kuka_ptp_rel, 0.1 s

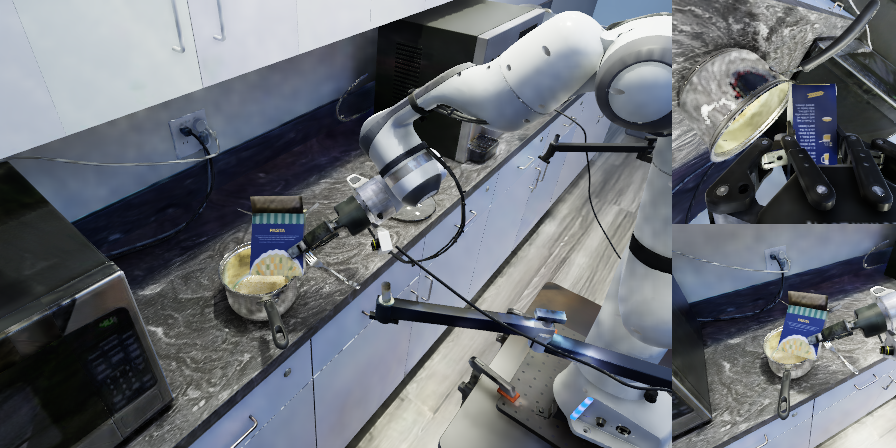R joints 9 8 -1 -133 103 131 -90, 575 231 170, 41 81 -42, -42 57 70, 41. Camera 57 716 798, 51 -60 -62, -76 -65 0

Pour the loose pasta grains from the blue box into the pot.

PTP_REL {A1 0.98, A2 0.01, A3 1.12, A4 -0.24, A5 2.71, A6 -0.02, A7 1.52}
GRIP(24.7)
